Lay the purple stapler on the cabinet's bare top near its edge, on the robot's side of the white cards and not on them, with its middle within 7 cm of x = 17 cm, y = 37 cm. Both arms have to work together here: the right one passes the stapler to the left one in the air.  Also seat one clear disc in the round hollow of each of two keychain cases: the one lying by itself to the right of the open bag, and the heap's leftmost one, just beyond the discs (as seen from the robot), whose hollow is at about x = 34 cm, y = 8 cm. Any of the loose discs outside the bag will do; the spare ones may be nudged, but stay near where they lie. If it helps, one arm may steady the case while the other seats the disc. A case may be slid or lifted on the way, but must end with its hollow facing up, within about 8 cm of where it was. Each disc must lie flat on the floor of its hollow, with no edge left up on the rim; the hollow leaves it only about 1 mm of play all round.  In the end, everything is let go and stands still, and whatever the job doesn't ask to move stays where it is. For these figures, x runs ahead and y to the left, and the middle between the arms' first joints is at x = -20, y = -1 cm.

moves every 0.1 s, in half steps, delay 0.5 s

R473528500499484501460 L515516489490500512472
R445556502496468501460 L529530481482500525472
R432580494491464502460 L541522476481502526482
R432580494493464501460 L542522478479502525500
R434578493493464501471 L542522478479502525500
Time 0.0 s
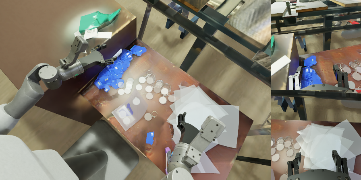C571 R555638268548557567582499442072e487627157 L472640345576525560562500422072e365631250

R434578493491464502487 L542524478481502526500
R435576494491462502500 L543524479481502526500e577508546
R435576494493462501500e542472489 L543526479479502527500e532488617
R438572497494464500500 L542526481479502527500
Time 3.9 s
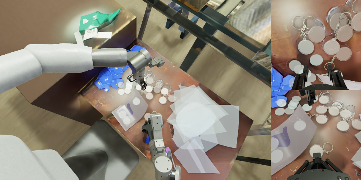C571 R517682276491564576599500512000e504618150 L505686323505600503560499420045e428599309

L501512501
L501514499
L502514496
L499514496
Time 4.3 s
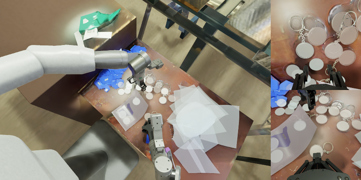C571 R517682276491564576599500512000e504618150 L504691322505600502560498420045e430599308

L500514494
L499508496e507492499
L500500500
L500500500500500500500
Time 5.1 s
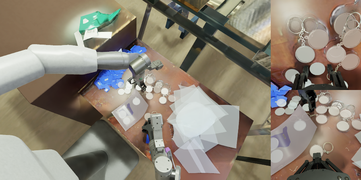C571 R517682276491564576599500512000e504618150 L505694323505600502560499420045e431597307

L501502499
L501504499
L501504499
L502502496
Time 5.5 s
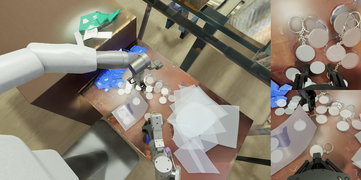C571 R517682276491564576599500512000e504618150 L505693323505600502560498420045e431597308

L502502496
L502502496
L502502496
hold
hold
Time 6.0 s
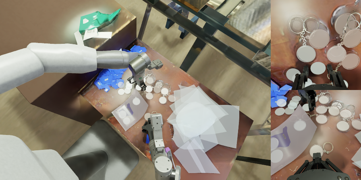C571 R517682276491564576599500512000e504618150 L505693323505600502560498420045e431597308

hold
hold
hold
L501498501
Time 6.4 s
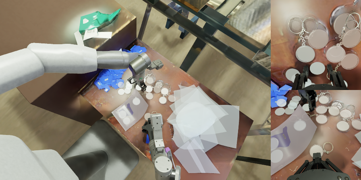C571 R517682276491564576599500512000e504618150 L505693323505600502560498420045e432597307

L503496503501500501500
L503496503501500501486
L503496503501500501486
L501496504501500501492
L501496501
L501496501
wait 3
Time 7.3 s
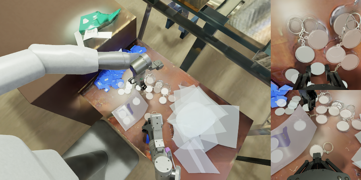C571 R517682276491564576599500512000e504618150 L505693323504600502560500420032e433597307

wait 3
L500500500500500500512
L500500500500500500512
L500500500500500500508
hold
hold
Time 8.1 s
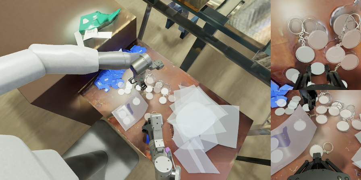C571 R517682276491564576599500512000e504618150 L505693323504600503560500420032e433596306

hold
hold
L497502500
L497504500
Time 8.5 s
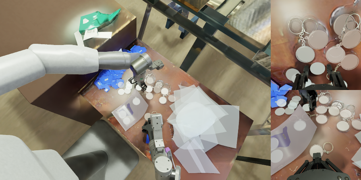C571 R517682276491564576599500512000e504618150 L505693323504600503560500420043e433596306

L496506498
L494506497
L494506497
L496504498
L497504500e495496507
L497504500
hold
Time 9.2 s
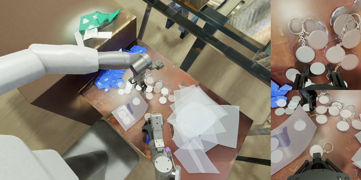C571 R517682276491564576599500512000e504618150 L505693323504600503560500420043e433596307

hold
hold
hold
L499502499
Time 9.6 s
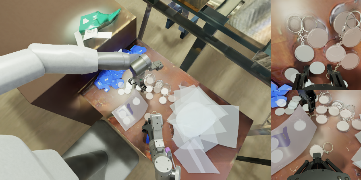C571 R517682276491564576599500512000e504618150 L504694322504600503560500420043e432596307

L500504497
L500506500
L499508499
L497508497
L497506497
L497506497
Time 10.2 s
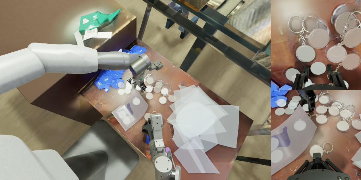C571 R517682276491564576599500512000e504618150 L504694323504600503560500420043e432596307

L497508497
L497508497
L497506497
L496506496
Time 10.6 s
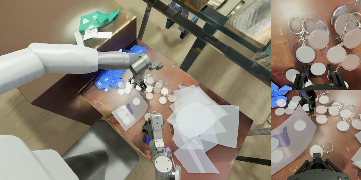C571 R517682276491564576599500512000e504618150 L505694323504600503560500420043e433596307

L496508496
L496508496
L496506496
L496506496
L496508496
L496508496
L497504497
L499502499
L499502499500500500488
L499502499500500500488
L497502497500500500492
L497504497
L497504497
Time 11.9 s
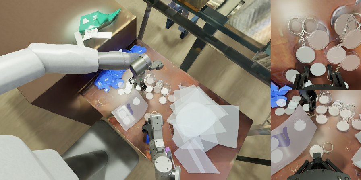C571 R517682276491564576599500512000e504618150 L505694323504600503560500420043e433596307

L497502497
hold
hold
hold
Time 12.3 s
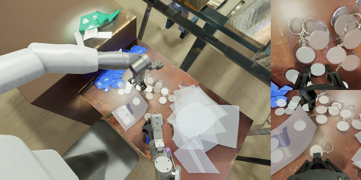C571 R517682276491564576599500512000e504618150 L505694323505600503560500420034e432596307

hold
R500516511 L499490499
R501532521 L499478499
R500538524 L505472512505506493500
R500538524 L510472523508510488500
R499530514 L510480534511514482500
R498524504 L511488539514518477500
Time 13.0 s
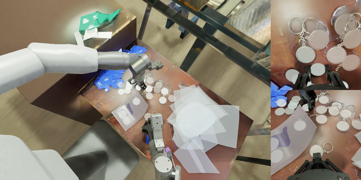C571 R517683277491564576599500512000e504619151 L505694323504600503560500420034e432596308

R500516500 L507494540515518478500
R499512499 L507494537514518479500
R506506492 L505496520508512488500
R512506484 L501494510503504497500
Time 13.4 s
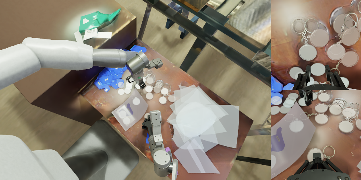C571 R517690281491564576599500511000e503622157 L505690326512599506555499417034e426595312

R517506477 L507492502
R518506475 L506492503
R512492481 L506494503
R506480483 L506494503
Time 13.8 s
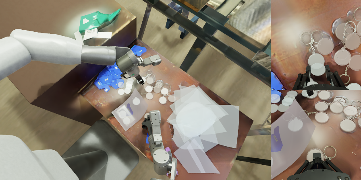C571 R517692281491564577599500512000e502622158 L506690332525596512546499411034e419594317

R502480493 L504496502
R500484492
R501486486
R501486486
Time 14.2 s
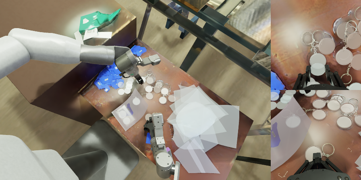C571 R520692278491564576599500512000e503621156 L506690333526596512545499411034e418594318

R500488489
R500488489
R502488487
R502488487
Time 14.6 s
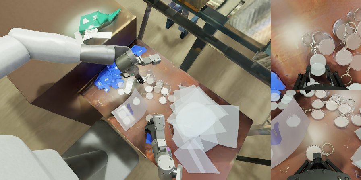C571 R521688276491564576599500512000e504619153 L507689333526596513545500411034e418594318

R500492492
R499496496
hold
hold
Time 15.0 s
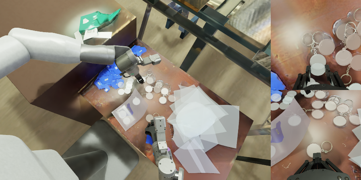C571 R521686274491564576599500512000e504618150 L507689333526596513545500411034e418594318

hold
L508504503
L518508508
L522508509
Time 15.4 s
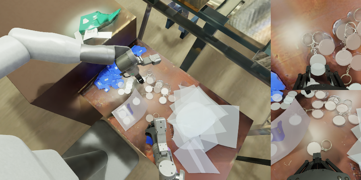C571 R521685273491564576599500512000e504617149 L507689333526596513545500411034e419594317

L518508511
L511506506
L503506503
L499508501
L496506498
L492504494
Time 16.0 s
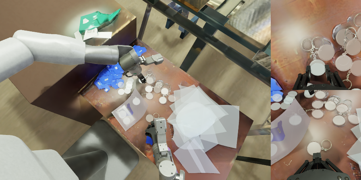C571 R521685273491564576599500512000e504617149 L511691334527596513545499411034e422594315

L489504494
L487504495
L490502495
L490502495
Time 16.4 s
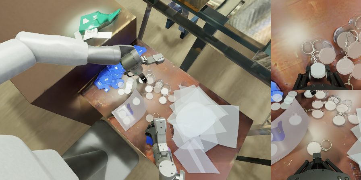C571 R521685273491564576599500512000e504617149 L511691335527596513545500410034e423594315

L492504497
L496504498
L497502500
hold
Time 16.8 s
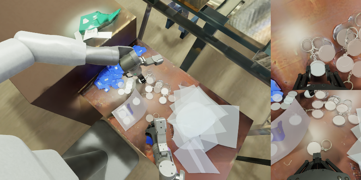C571 R521685273491564576599500512000e504617149 L509691334526596513544500410034e422594315

hold
hold
hold
hold
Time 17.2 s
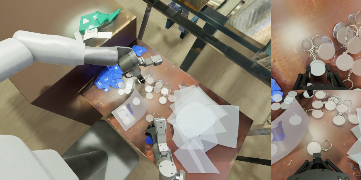C571 R521685273491564576599500512000e504617149 L508692333526596513545500411034e421595316

hold
hold
L500500500500500500511
L500500500500500500511
L500500500500500500507
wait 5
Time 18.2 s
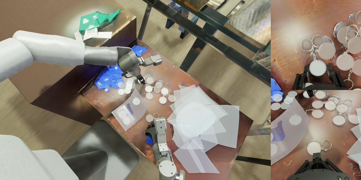C571 R521685273491564576599500512000e505617148 L508692333526596513545500411043e421594316

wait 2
R516480464500500500540 L499476499
R531462428500500500540 L499452499
R539468404497500497540 L500454500501510499500
R532482399496498498536 L496470498501520501500
R530494396493498498523 L487486495503528506500
R533500394493500498511 L487488495503534506500
R531500392493500498500 L486492494503536506500
R530504391492498500500 L485492495504536507500
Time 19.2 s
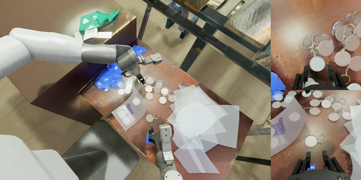C571 R526679261491564576599500512041e506609140 L508686333527596512543499410043e419592318

R530504391492498500500 L483496494504536507500
R534506390492500500500 L485496495504536507500
R530506399493500498500 L483498496503536506500
R526506411493500498500 L486496497503536506500
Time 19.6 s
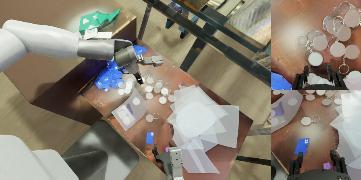C571 R533677241491566574599500512063e508595128 L505684331525596507521502402043e418588321

R517504436 L485496495504536507500
R515504457 L486496494504536507500
R507502478 L486498491504536507500
R503502492 L486498494504536507500
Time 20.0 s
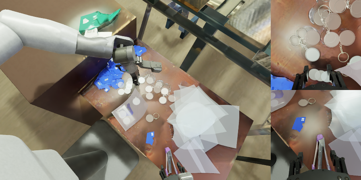C571 R538676223490569572599500514063e509583123 L502684329523597503497503400043e418582322

L485498492504536507500
L486496494504536507500
L485496492503538506500
L486496494503536506500
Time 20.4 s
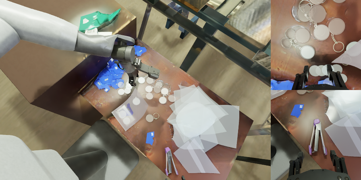C571 R541677211490571570599500514063e507578120 L499683327518598498468504405043e421576323

L483500494504536507500
L486500494504536507500
L486502494504536507500
L487502495504536507500e504502499
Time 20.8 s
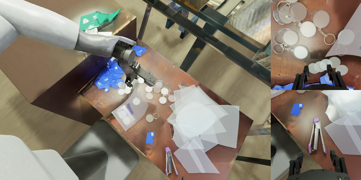C571 R541677211490571570599500514063e507577120 L496683326513599496447503415043e423571322

L487508495503528506500e500512500
L491514490500520503500
L492524497500510503500
L496530498
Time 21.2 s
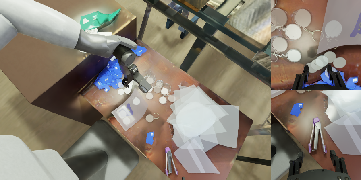C571 R541677211490571570599500514063e507577120 L493684324507600495425502434043e425568321

L497526500
L499518501e496524498
L500508503e493516501
L499504499
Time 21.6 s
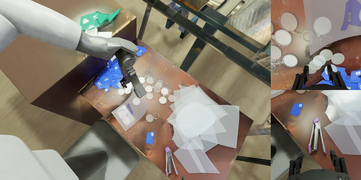C571 R541677211490571570599500514063e507577120 L491686323504600495415501447043e426569321

hold
hold
hold
L499504501501502501500
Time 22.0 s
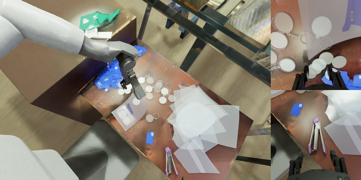C571 R541677211490571570599500514063e507577120 L491690323503600495415500447043e427573320

L496510498500506500500
L497516494500508500500
L497514497500506500500
L499510499
L501510501
L501508501501502501488
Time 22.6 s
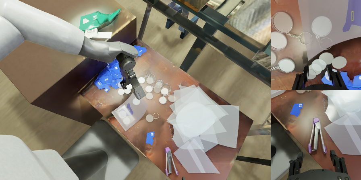C571 R541677211490571570599500514063e507577120 L491691323503600495414500449043e426574320

L500504500501502501488
L499502499500500500492e494508503
Le493508504
L497502497
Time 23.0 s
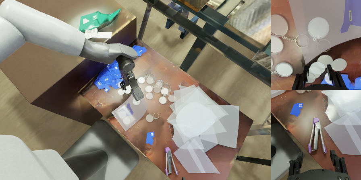C571 R541677211490571570599500514063e507577120 L490693322503600495413500451043e427575320

L497502497
hold
hold
hold
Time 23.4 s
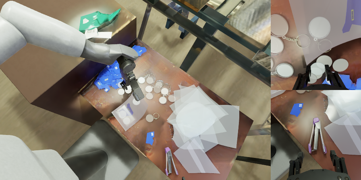C571 R541677211490571570599500514063e507577120 L491693323503600495413500451034e427576319

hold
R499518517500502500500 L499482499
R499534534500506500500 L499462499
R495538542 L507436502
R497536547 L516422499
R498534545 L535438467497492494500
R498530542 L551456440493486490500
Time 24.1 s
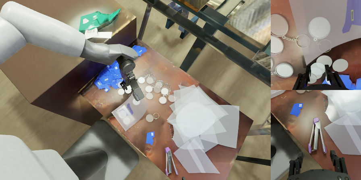C571 R541678212491571570599500513063e507579121 L490693321502600495413499451034e426575320

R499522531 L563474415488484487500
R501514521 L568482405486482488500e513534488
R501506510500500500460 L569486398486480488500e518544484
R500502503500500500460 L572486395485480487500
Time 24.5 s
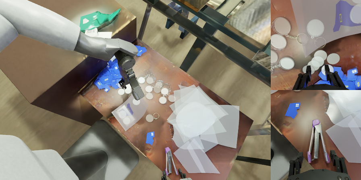C571 R540687220492571570599500511063e508587124 L492681319503600494414499448032e425571321

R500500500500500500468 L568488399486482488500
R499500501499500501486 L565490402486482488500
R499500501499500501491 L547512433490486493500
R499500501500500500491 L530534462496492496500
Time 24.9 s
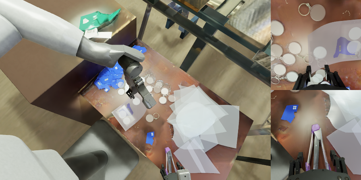C571 R540690224492571570599500511052e508593127 L504678300512598486422501437032e427574319

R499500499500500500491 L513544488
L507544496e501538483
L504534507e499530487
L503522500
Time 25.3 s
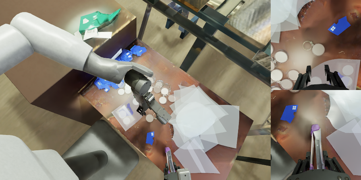C571 R540690225492571570599500511028e508594127 L516677281521596479430500428032e431582315

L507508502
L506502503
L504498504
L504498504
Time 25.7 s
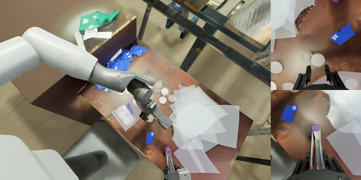C571 R540690225493571570599500511028e508594127 L517686280521596480431500427032e433588311

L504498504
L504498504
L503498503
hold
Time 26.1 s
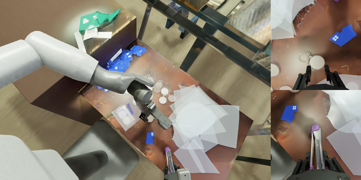C571 R540690225492571570599500511028e508594127 L517688280522595480432500427032e433590310

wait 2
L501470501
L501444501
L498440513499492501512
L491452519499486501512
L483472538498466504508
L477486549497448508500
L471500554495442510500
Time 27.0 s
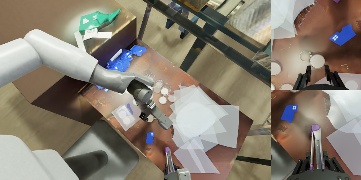C571 R540690225492571570599500511028e508593127 L517683280522596480432500427032e432589312

L470502553494442508500
L467504552494442508500
L468504554497442508500
L468502565500442511500
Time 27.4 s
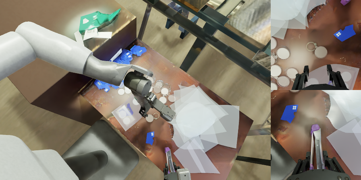C571 R540690225492571570599500511028e508593127 L515676286523596484446499416043e428588315

L465502565498440510500e476514503
L466504564498440510500
L468504562498442510500
L469504561498442510500
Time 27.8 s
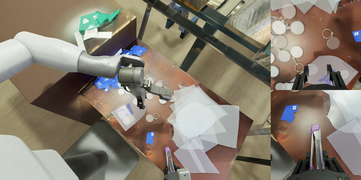C571 R540690225492571570599500511028e508593127 L508676299522597492491494401043e420596316

L468504562498442510500e491480514
L468504562498442510500e492482512
L467500571501444510500
L471502562498442510500
